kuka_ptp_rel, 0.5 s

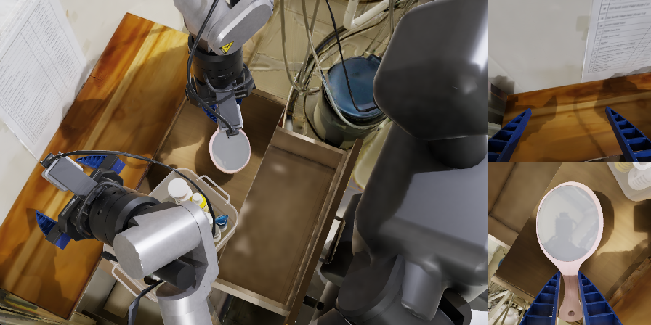R joints -108 -47 97 -89 64 -66 21, 377 -50 23, -10 14 -98, 80 60 1, 23. L joints -38 51 -9 -122 -145 -83 -122, 535 227 148, 81 -10 -57, -14 -99 -2, 102. Camera 146 366 1112, 13 -30 -95, -91 -41 0

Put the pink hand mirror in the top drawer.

R: PTP_REL {A1 -3.58, A2 -4.58, A3 1.83, A4 -19.10, A5 5.82, A6 7.17, A7 27.36}
R: GRIP(0.0)
